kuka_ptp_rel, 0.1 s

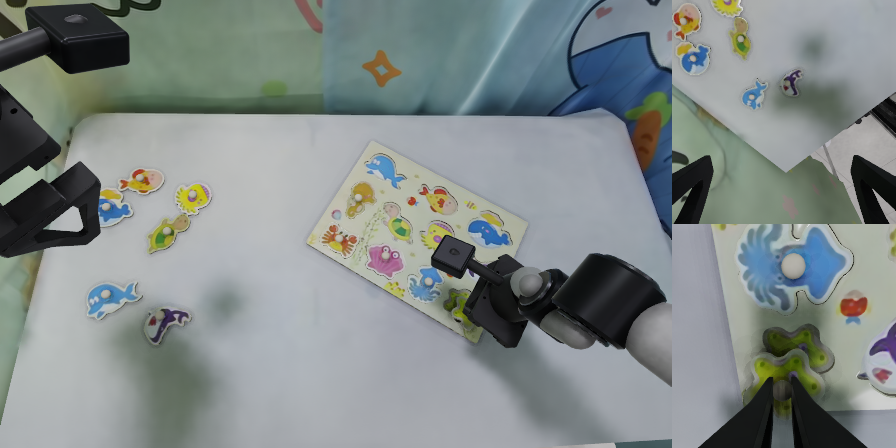R joints -32 75 -53 -118 30 52 -30, 345 -284 32, 4 15 -99, 79 -61 -6, 11. L joints -101 42 -80 -92 82 81 -23, 398 148 316, -2 -3 -100, -69 -72 3, 89. Camera 251 -48 607, 37 -7 -93, -5 -100 6

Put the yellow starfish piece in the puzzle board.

R: PTP_REL {A1 -0.01, A2 -0.16, A3 0.02, A4 0.07, A5 -0.05, A6 0.04, A7 -0.04}
R: GRIP(0.0)
